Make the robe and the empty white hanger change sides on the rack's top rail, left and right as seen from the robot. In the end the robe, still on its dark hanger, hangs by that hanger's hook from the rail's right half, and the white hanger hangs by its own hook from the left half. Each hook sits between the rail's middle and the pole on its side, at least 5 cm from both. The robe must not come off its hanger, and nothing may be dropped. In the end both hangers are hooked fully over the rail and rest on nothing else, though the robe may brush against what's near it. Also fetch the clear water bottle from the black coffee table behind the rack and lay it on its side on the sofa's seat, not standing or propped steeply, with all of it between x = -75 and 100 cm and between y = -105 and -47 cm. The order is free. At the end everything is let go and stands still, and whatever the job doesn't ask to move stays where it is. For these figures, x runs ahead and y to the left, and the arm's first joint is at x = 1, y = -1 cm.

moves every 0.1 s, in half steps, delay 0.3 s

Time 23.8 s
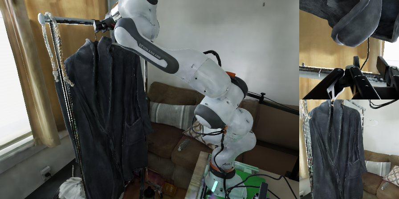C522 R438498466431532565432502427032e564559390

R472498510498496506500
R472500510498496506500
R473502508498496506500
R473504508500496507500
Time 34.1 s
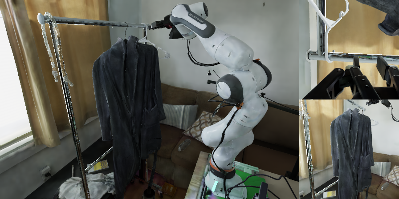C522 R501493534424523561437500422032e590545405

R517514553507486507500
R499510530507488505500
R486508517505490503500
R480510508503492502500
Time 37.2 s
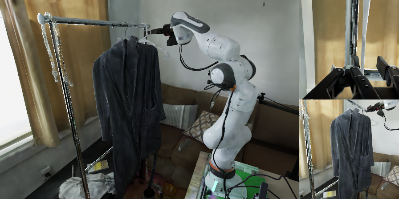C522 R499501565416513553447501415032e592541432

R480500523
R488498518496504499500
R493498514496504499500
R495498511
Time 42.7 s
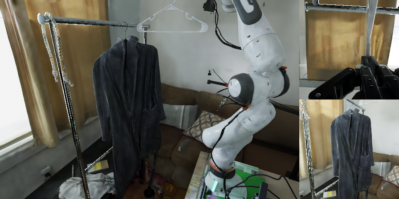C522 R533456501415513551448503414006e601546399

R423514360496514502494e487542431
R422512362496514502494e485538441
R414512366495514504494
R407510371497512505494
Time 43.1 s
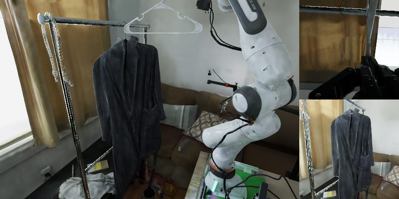C522 R516458471414514549451502413006e599553385

R390514388498512506494
R375520407498514506494
R359534447498514506494
R350544482498514506494e436512495
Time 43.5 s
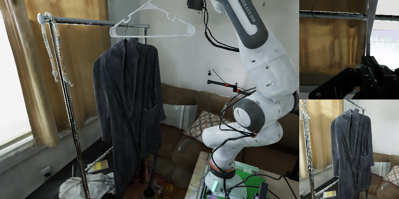C522 R500462447414516549450502413006e596558377

R351552527500512507494e438506506
R353558555500510507494
R360560574500508507494
R364558579497506508494
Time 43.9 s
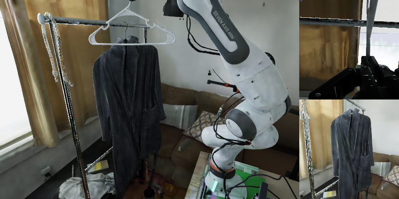C522 R477470436415517551449502414006e588562374

R373544573497504508494
R381530564499502509494
R388510554498502511494
R392494548498500511494
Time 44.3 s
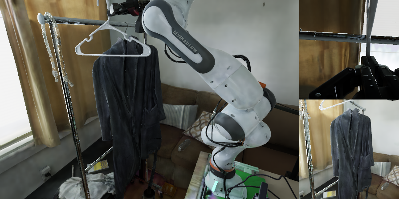C522 R454483446417517554446503416006e578562376

R407494536498498511494
R423500527498498511494
R452516511498496511494
R472528495498496511494e507500493
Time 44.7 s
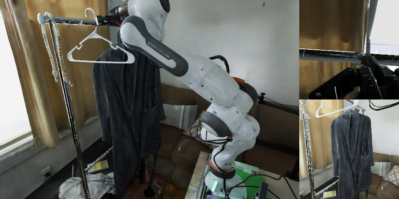C522 R439491455419518555444503417006e568562381

R487530487499496509494
R497534483500498507494
R501526484500498507494
R502516487
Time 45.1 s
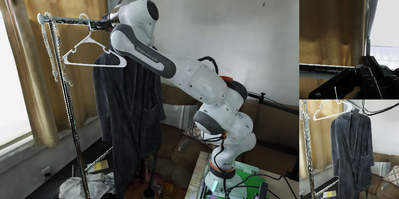C522 R429497461418517555444502417006e563562385

R501510488502500504526
R500508490501500503526
R500506490502500501525
R500498486501498503516
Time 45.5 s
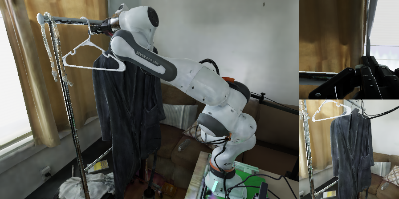C522 R429500460417515554445500416007e565562383

R502494487502498504507
R502494489
R502496497
hold
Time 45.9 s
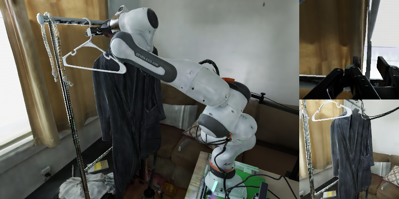C522 R429501459417515554445500416033e565563383

R502496504
R501498503
R502498501
hold
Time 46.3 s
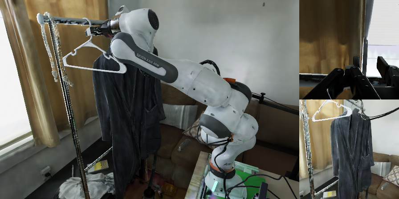C522 R429501458417514554446500416032e566563382

hold
R512498493500500500513
R523498487500500500513
R536500479500500500510
R546502471
R569504460
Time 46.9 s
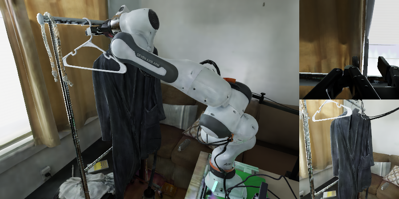C522 R429500458417514554445500416039e567563382

R589504452
R599506447
R605510446
R589514454
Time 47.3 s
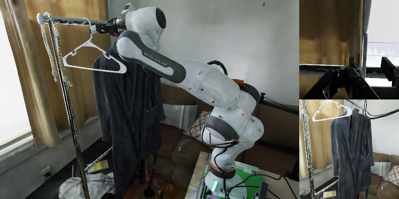C522 R435499456417513554446500416045e571563379

R571518466
R541522482499502494500
R521522495499504494500
R506522502499502494500
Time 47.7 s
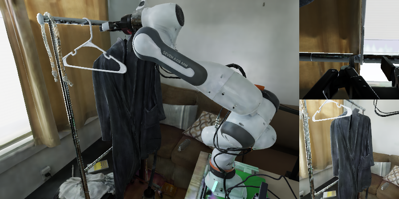C522 R451496447416512553446500416045e582566371

R501518503
R499514502
R498512499
R499508497
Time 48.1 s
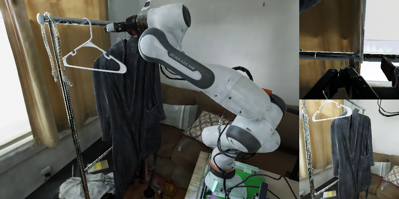C522 R455497445417512554446500416045e586568368

R501506498
hold
hold
hold
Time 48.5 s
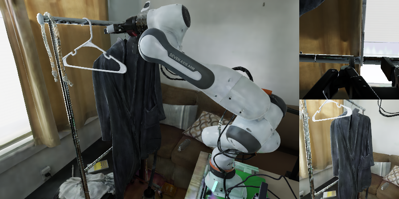C522 R454499445417514554446500416045e586568368

hold
hold
hold
hold
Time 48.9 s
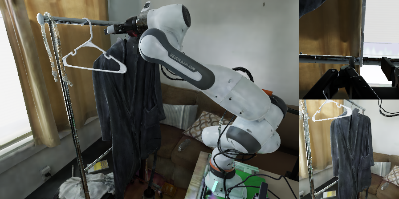C522 R455499445417514554446501416045e586568368

hold
hold
hold
hold
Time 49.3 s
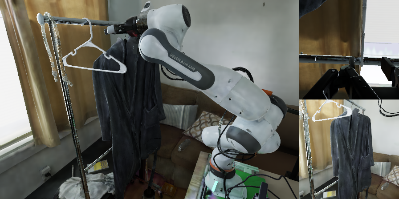C522 R455499445417514554446501416045e586568368

hold
hold
hold
hold
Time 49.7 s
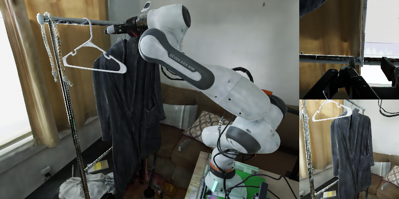C522 R455499445417514554445501416045e586568368

hold
hold
hold
hold
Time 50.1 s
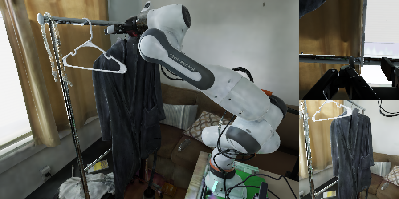C522 R455499445417514554445501416045e586568368

done
